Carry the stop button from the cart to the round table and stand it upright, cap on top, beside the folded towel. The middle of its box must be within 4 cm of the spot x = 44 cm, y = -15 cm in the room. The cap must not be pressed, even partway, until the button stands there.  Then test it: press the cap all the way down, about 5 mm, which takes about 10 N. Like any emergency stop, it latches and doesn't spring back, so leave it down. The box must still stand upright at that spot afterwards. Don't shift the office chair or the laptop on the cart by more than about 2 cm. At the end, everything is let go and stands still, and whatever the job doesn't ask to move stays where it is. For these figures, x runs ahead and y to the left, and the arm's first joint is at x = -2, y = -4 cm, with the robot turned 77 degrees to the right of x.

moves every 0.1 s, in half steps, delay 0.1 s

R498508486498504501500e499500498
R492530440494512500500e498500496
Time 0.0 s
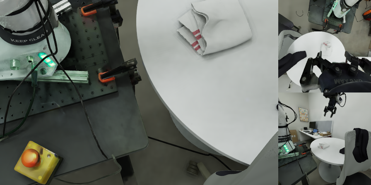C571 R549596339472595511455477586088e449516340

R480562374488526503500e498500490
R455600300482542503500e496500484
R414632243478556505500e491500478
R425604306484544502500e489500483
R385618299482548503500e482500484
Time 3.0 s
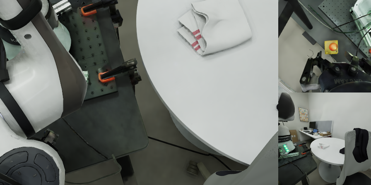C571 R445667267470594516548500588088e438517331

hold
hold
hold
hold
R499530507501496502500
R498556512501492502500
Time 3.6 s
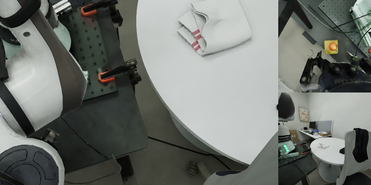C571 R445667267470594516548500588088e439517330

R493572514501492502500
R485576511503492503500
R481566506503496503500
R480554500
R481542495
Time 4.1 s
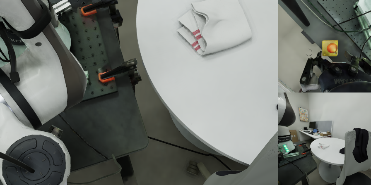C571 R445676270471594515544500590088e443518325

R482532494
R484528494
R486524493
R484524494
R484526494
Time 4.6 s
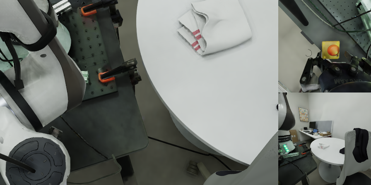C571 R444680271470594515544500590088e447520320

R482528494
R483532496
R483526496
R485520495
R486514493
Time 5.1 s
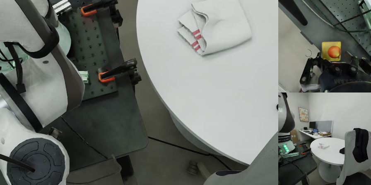C571 R443684272470594515544500590088e449521317

R490510491
R490508491
R490508491
R492506490501498502460
R496504491501498502460
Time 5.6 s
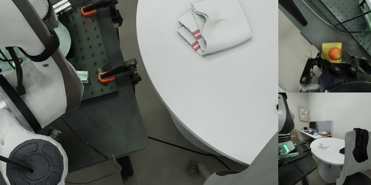C571 R442685271470594515545500590086e450522315

R500502494501498502460
R501500497500498500460
R502500499500500500460
R503500501500500500460
R503500501500500500460
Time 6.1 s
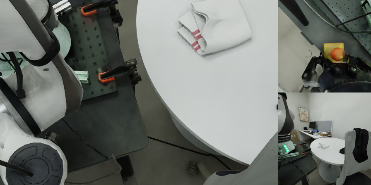C571 R441685270469594515544500590071e451522315

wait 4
R503486501
R503470501
R500444500
R498418501
R499384503
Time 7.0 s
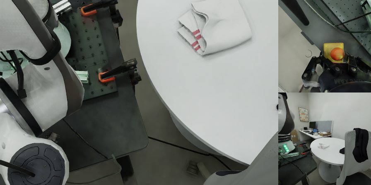C571 R441684270469594515543500590071e449522317

R500358506
R501382508
R501414513
R498450516
R493474520
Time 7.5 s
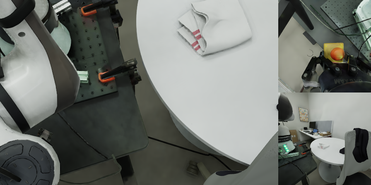C571 R442668268469594514544501590071e437517331

R491484519
R490486517
R492486512
R495486509
R495490504
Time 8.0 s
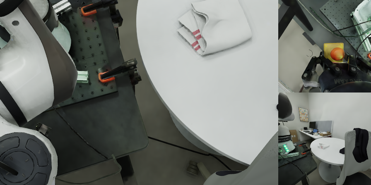C571 R442666270469594515544500590071e434517334

R498494501
hold
hold
R499504498
R499504498
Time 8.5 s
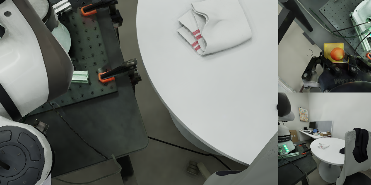C571 R441665271470594515544500590071e432516337

R499504498
R499504498
R499504498
R499504498
R499504498
R499504498
R500502496
R531500502498492501490
R561496507498486501490
R564496508498486501490
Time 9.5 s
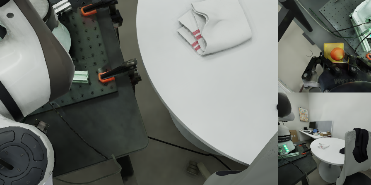C571 R443665271469594514541500591071e433516336

R579496517500484500490
R586498525499486498490
R596498532501484497490
R577498528502490499490
R579498532502490499490
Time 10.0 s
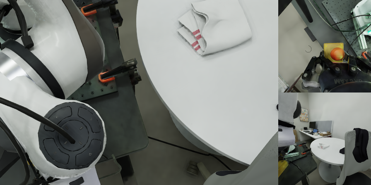C571 R456665273467594509529501596071e436516336

R579498534502488499490
R589498536502486499490
R574498532500490500490
R578498530501490502490
R580500531501488502490
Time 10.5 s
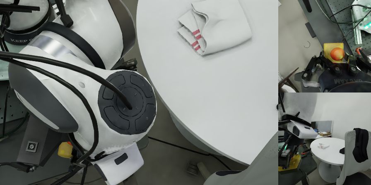C571 R470665278467594505517501598071e439516337

R593500535501486502490
R575500529501490502490
R579502532503490501490
R579502534503490501490
R590502538503486501490
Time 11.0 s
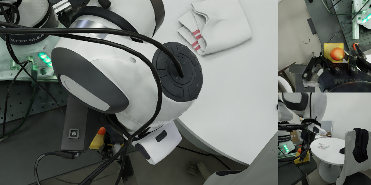C571 R484665284466594501505501600071e444516336

R574502532501490502490
R576504536501488502490
R578506537501488502490
R588506544503486501490
R574506536503490501490
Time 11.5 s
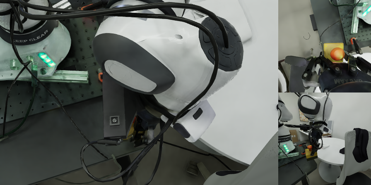C571 R496666289466594497493501600071e450517335

R577508539503490501490
R578510541501488502490
R588510545501486502490
R573508539501490502490
R574510543503490501490
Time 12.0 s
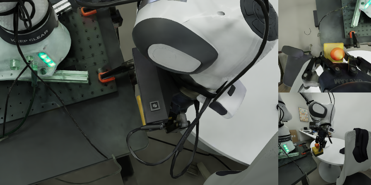C571 R510667296467594493481501598071e458519335

R577512544503490501490
R585514549503488501490
R570512542501490502490
R572516543502490504490
R573518545502488504490
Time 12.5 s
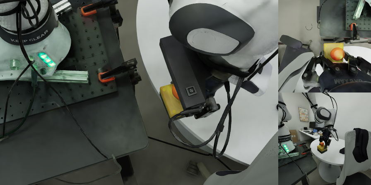C571 R524670303469594489469501595071e467521335

R582520550502486504490
R567516541502490504490
R568522543502488504490
R570526542501486502490
R577530548501484502490
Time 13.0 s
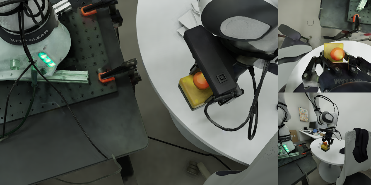C571 R535673310470594486460500592071e475525335

R564524538499486503490
R563536537499484503490
R561546533499482503490
R567556537499480503490
R555546529498486501490
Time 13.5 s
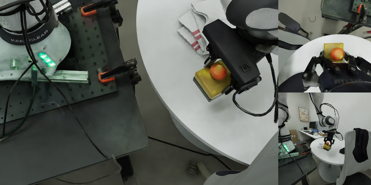C571 R547680318470594483449500586071e486531335

R549560525498488501490
R543572521499490498490
R537560515499494498490
R528562510
R523558508
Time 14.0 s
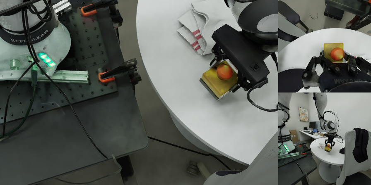C571 R552691322470594482443498582071e495538335

R519550505
R517544504498502494490
R516534502496504495490
R513528501496504495490
R513520501496504495490
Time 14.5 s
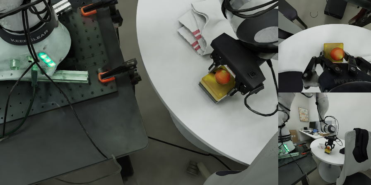C571 R553698322470594482443497582071e500543334

R513514501496502495490
R513510501498502494490
R512510502498502494490
R512510502498502494490
R512510502498502494490
R512510502498502494517
R512510502498502494517
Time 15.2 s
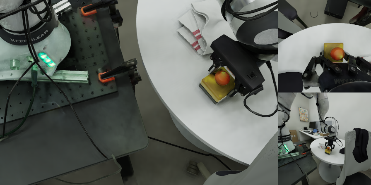C571 R553700322470594481443498582071e501545334

R508508503498502496517
R503508503497502499511
R501504502
hold
hold
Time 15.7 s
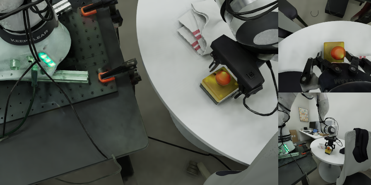C571 R554701322472594481444500583088e502545335

R499496498
R497496499
R497496499
R497496499
R496496500
R496478500
R496462500502500499500
R496442502508500488500
R493424503517500478500
R485414506524500470500
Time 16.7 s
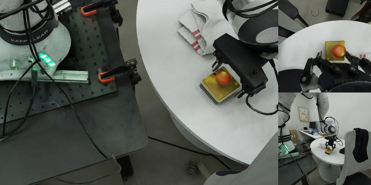C571 R556698322474595481444502583088e500543335

R475410508529500466500
R472410510530498463500
R470412512529498462500
R470430512521498474460
R472446510513498484460
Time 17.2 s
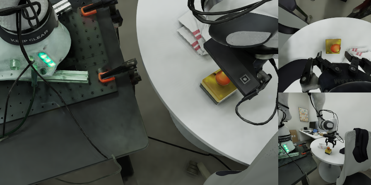C571 R557684322496600498445500583086e486532330

R478466509505498491460
R485480511504498494460
R489488511505498496460
R490492508503498497460
R492492506503498497460
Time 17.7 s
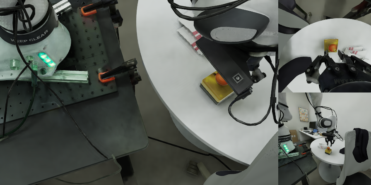C571 R555681322498600498444500583039e481529330

R491492504503498497466
R491492504503500497476
R492492501501500497487
R496492500
R498496501
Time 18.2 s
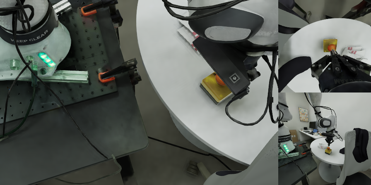C571 R554680323500600500444500583000e480528331

hold
hold
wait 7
R499510498
R497516497
R497522497
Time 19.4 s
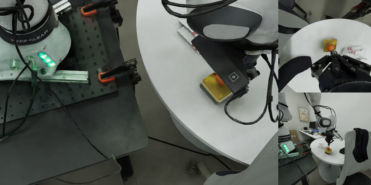C571 R554680323500600499444501583000e479528331

R496526495
R496528495
R498528494
R500526496
R500524496
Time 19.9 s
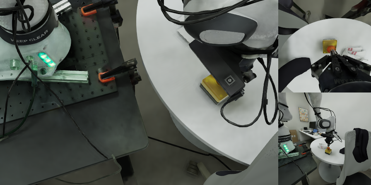C571 R553683323500600501445500583000e481529330

R502520495
R503520497
R505516496
R505512496
R505512496
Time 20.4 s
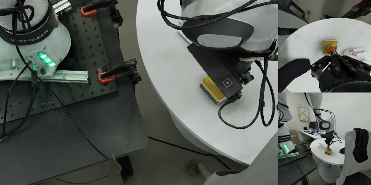C571 R553685323500600501444500583000e483530329

R505512496
R505512496
R505512496
R503512497
R503512497
R503512497
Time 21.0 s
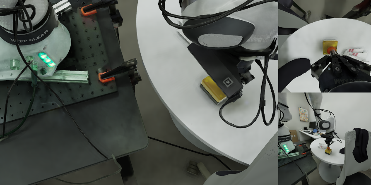C571 R553685323501600500444501583000e483530330

R503512497
R503516497
R503520497
R503524497
R503530497
R503532497
R503534497
